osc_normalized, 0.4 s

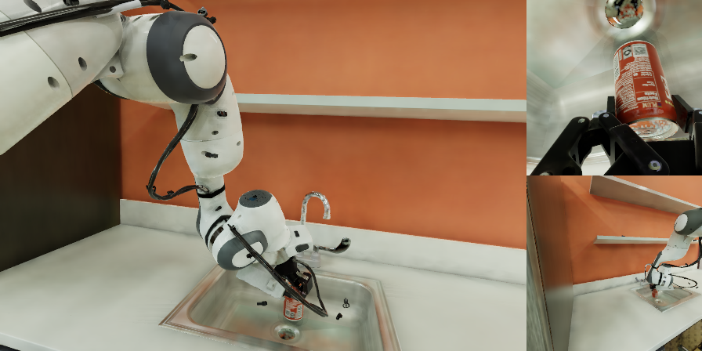R 654 -256 91, 49 -22 -85, 40 92 -1, 57. Camera -78 -356 519, 95 27 -15, 28 -96 5

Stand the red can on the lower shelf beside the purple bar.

[-0.053, 0.071, 0.459, 0.009, 0.017, 0.033, 0.59]
